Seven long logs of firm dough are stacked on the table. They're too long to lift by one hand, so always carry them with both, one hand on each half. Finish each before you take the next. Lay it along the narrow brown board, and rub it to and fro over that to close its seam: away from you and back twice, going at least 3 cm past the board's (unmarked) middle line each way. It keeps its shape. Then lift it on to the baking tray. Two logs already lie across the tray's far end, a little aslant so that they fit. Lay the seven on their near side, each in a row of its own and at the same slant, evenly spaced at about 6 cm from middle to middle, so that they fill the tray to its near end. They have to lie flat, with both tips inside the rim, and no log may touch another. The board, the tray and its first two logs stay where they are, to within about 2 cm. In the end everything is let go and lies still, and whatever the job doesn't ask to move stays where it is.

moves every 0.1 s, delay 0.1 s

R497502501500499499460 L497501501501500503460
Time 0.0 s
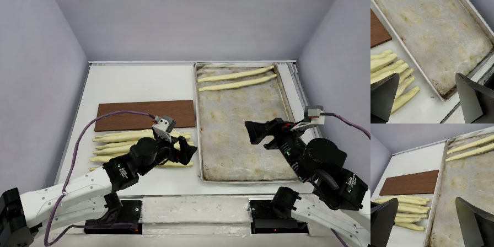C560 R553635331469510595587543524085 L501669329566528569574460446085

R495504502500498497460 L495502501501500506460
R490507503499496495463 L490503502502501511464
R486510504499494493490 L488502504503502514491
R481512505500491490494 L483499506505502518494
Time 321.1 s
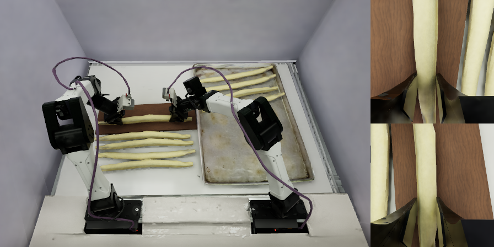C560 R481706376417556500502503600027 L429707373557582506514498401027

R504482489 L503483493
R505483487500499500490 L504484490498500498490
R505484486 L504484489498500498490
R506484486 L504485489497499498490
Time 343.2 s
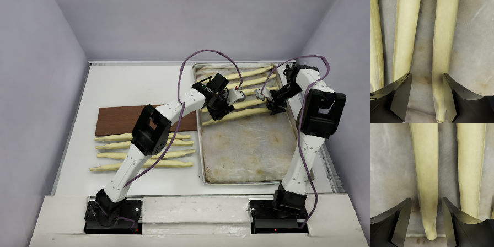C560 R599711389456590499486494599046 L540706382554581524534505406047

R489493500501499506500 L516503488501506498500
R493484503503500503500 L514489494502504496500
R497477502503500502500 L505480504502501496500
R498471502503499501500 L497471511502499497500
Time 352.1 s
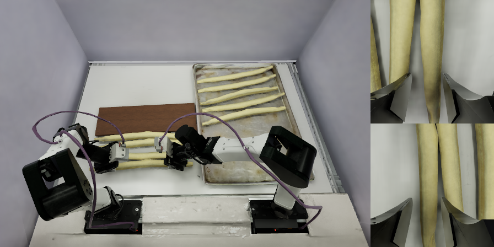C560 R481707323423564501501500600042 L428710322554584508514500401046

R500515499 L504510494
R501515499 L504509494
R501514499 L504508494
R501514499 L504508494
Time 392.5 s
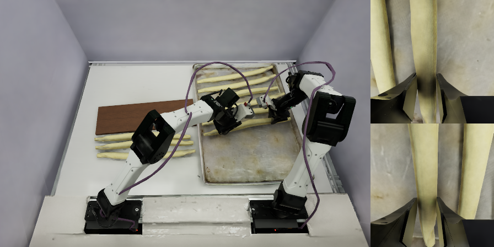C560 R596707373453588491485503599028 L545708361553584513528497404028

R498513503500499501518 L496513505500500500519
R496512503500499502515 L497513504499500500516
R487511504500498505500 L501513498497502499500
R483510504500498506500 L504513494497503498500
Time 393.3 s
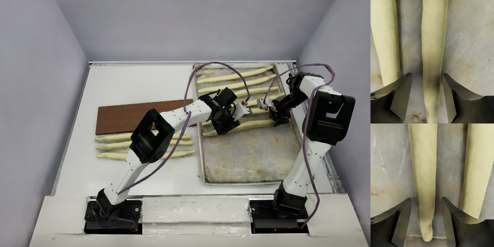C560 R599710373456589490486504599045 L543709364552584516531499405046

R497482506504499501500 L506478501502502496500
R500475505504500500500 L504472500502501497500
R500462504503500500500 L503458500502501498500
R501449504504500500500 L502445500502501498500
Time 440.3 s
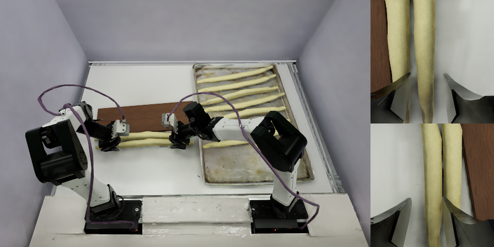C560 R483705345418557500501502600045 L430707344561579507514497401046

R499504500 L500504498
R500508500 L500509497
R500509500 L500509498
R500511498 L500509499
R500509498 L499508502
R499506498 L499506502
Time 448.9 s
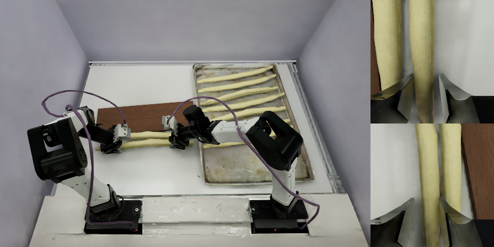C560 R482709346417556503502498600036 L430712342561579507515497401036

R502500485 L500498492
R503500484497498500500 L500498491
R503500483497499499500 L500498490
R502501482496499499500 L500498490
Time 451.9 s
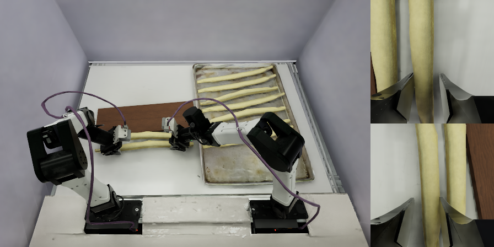C560 R482709344417556502502499600039 L431712340561579506515495401039

R500507502 L499500506503500501500
R500504503 L498500506503500501500
R500501503 L498500506503500501500
R501502503 L498500506503500501500
R500502503 L499500506503500501500
R500502503 L498500506503500501500
R500502503 L498500505503500501500
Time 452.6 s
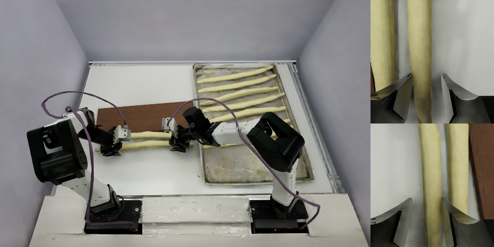C560 R482709343417556502501499600042 L431712340561579506515495401042

R501502503 L499500504
R500502503 L499500502
R500502503
R500502503
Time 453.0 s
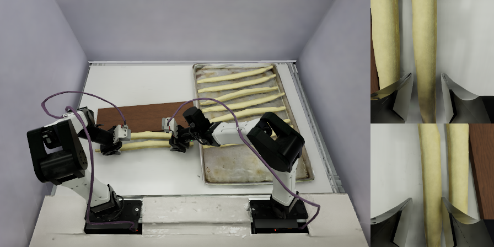C560 R482709343417556501501499600042 L431712341561579507515498401042

R500502503
R500502503
R501502503
R501502503
R500502503
R500502506
R500502509
R500502511
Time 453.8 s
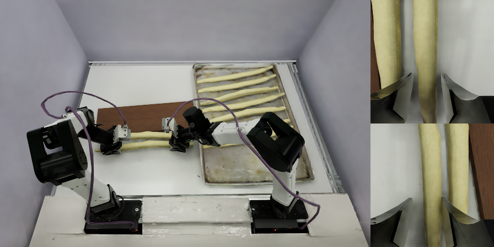C560 R482709343417556501501500600042 L431712342560579508515498401042

R500502511
R500503511
R500503511
R500503509
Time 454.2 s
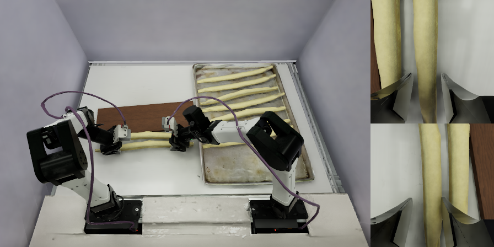C560 R482709343417556499500502600042 L431712342560579508515498401042

R500503507
R500503507
R500503507
R500503507
R500503507
R500503507
R500503507
R500503507
R500503507
R500503507
R500503507
R500503507
R500503507
R500503507
R500502506502501494500
R500501505502501488500
R500502504502501482500
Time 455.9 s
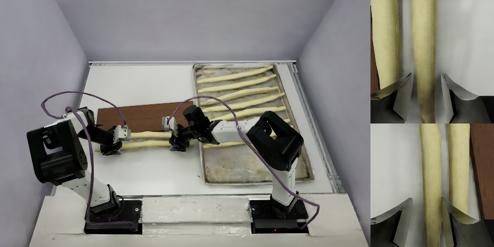C560 R482709343418557498500503600042 L431712341561579508515498401042

R501505503503501478500
R502505505505501483500
R502504505505500489500
R503503505505500494500
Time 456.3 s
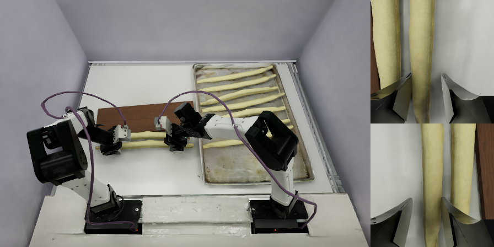C560 R482709343428570497501505600042 L431712341561579508515498401043

R502503506504500496500
R502503506504500497500
R502502506504501497500
R502502506504501497500
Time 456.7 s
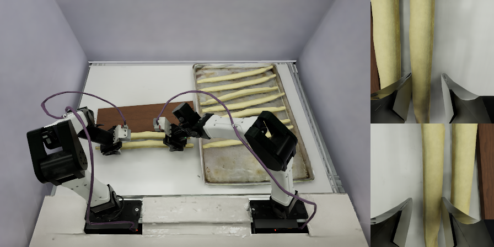C560 R482710343430571497500504600042 L431712341561579508515498401043

R502502506503501498500
R502502505502501499500
R502502505
R502501505
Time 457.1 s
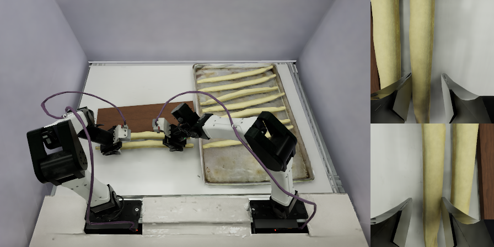C560 R482710343431572498499502600042 L431712341561579508515498401043

R502501505
R502501505
R502501505
R502501505
R502501504
R501501504
R501501504
R501500504
R499496503
R497490503501501503500
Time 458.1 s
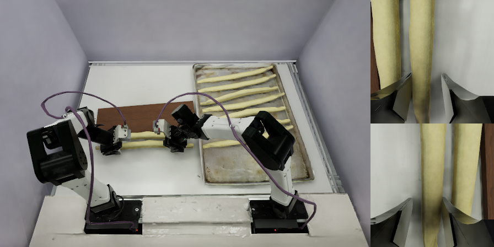C560 R483713343433575498500502600043 L431712341561579508515498401043

R497490503502501503500
R497490503501501503500
R498487504
R498485505
R497482505
R496482503
R495483503502499503500
R496484503502500503500
R495487503502499503500
R495490503502499503500
R495490503502499503500
R496490503502500503500
R496490503
R496490503
R496490503
R496490503
R496490503
R496490503
R496491503
R496490503
R497491503
R496491503
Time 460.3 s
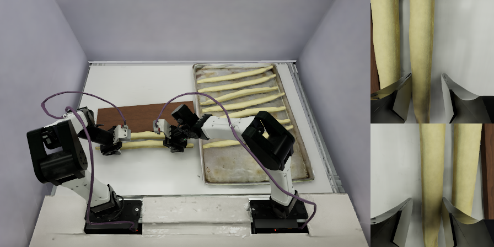C560 R483713343433575498501503600043 L431712341561579508515498401043

R496492503
R496493503502499502500
R495494504502499502500
R495495504502499502500
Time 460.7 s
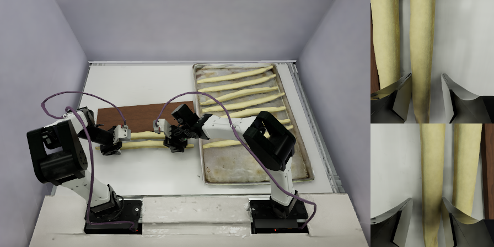C560 R484712343434575498501503600043 L431712341561579508515498401043

R495495504502499502500
R495495504502499502500
R495495504502499502500
R495495504502499502500
R496495504
R497497503
R499499502
R500501502
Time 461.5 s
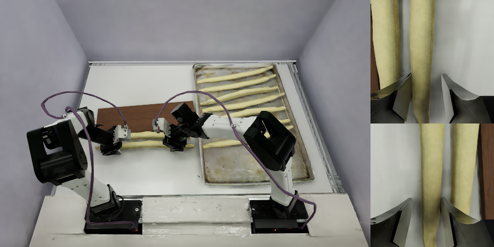C560 R483711343432574498500503600043 L431712341561579508515498401043

hold
hold
hold
hold
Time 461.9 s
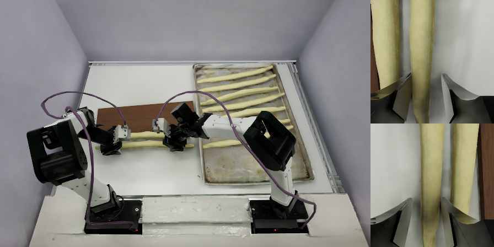C560 R482710343432574498499502600043 L431712341561579508515498401043

hold
hold
hold
hold
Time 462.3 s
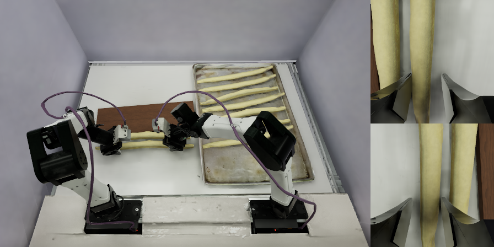C560 R482710343432573498499502600043 L431712341561579508515498401043

R501505500
R501508500
R501510500
R502508499
R503506498
R504507497
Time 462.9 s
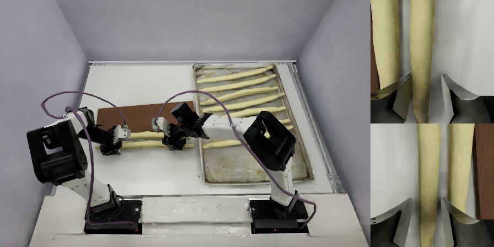C560 R481710344431572499499500600043 L431712341561579508515498401043

R504507497
R504507497
R504507497
R504507497
R504507498
R504507498
R504507498
R504507498
R504507498
R503506498
R503506498
R503505499
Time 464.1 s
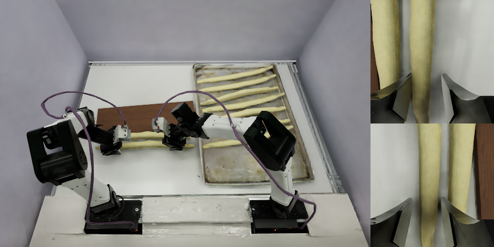C560 R482710344431573499499501600043 L431712341561579508515498401043

R502505499
R501504499
R501503500
R501503500
R500503500
R500502500
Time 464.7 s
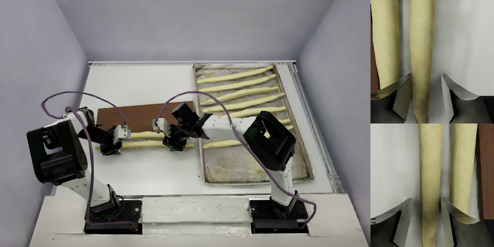C560 R482711343432573499500501600043 L431712341561579508515498401043

hold
hold
R499499500500500500470 L500500500500500500470
R499499500500500500470 L500500500500500500470
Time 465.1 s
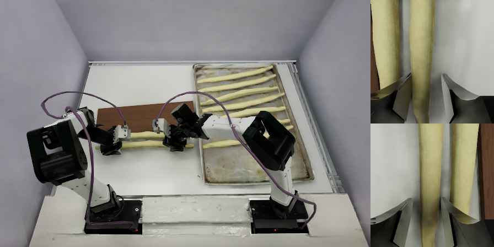C560 R482711343432574499500502600038 L431712342561579508515499401039

R499499500500500500478 L501500499499500500477
R499499498499500500485 L501500497498500499486
R499499498499500500485 L501500497498500499486
R499499498499500500485 L501500497498500499486
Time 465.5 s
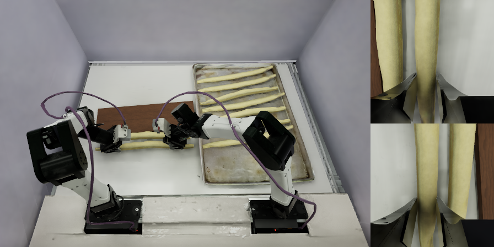C560 R482711344432573499500501600028 L431712342560579509515500401028

R499488499500500501490 L501491498499500500490
R498477500 L500483499
R498464501 L501469499
R498450502 L500456502
R498440515505500504490 L500447515505501500490
R500436522507501506490 L502445523506501499490
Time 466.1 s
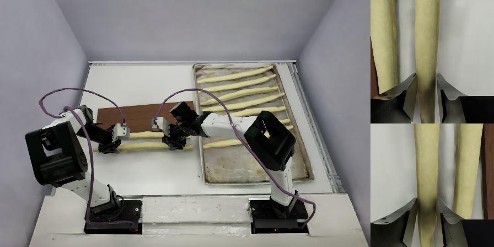C560 R482707342433574495499507600028 L430707340559580504515494401028

R502449535507501508490 L503460537506501498490
R503462546506501510490 L504475547506501497490
R503472550506500511490 L504488551505500497490
R501482554506500512490 L502499554505499497490
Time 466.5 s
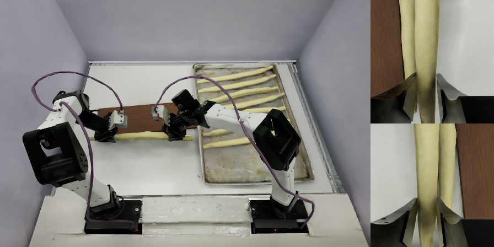C560 R482697349429571497501506600028 L430695348559580504513495401028

R497489556507499514490 L500504555505499499490
R496490555508499515490 L498504555506499499490
R495492552510499514490 L498508551507499500490
R494492546511499513490 L497510544508498500490
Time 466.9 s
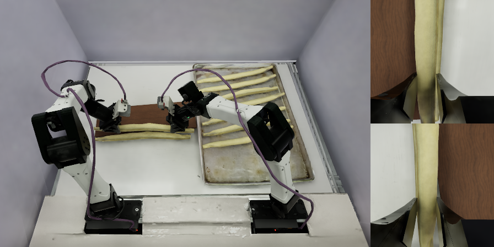C560 R483701360425566495502509600028 L431698359561580501512493401027

R493489538511499512490 L496509536508498500490
R493489533512499511490 L496510531509498500490
R493487531512499510490 L496509529509498500490
R493486529512499509490 L496509526510498500490
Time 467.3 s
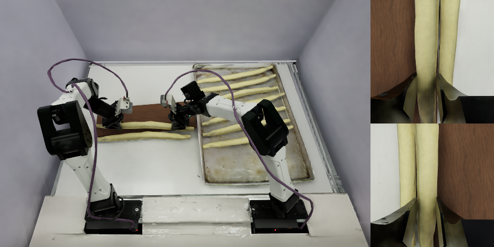C560 R483706364422563495502511599027 L431702364561579501512491401027

R493487528513499509490 L496510526510498500490
R493489528513500508490 L496510526510498500490
R493491528513500508490 L496512526510499500490
R493494528513500508490 L497513525510499500490
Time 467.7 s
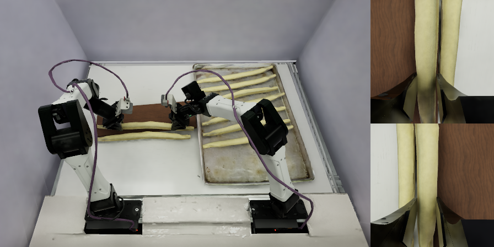C560 R483706365421561494501512599027 L431704364561579500512491401027

R493496527513500507490 L497514525510499500490
R493496527514500507490 L497512524510499500490
R493495526514500507490 L497508525511499501490
R494494526514500507490 L497505525511499501490
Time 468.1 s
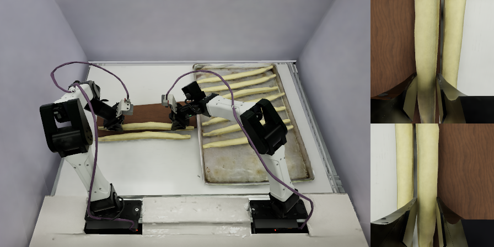C560 R483707365421561493501512599027 L431707364561579500512490401027

R494494526514500507490 L497503524511499500490
R494494526514500506490 L498503524511499500490
R494494526514500506490 L498503524511499500490
R494494525514500506490 L498503523510499500490
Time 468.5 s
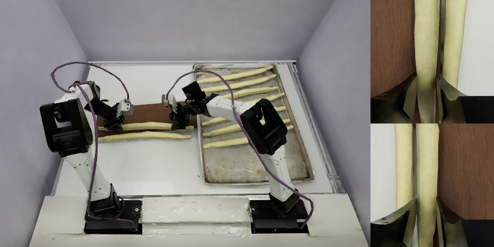C560 R483707365420560493501512599027 L431707364561579500513490401027

R494494525514500506490 L498502522510499500490
R493494524513500505490 L498502522510499500490
R494494521512500504490 L498502520509499500490
R494494517511501503490 L499502516507500500490
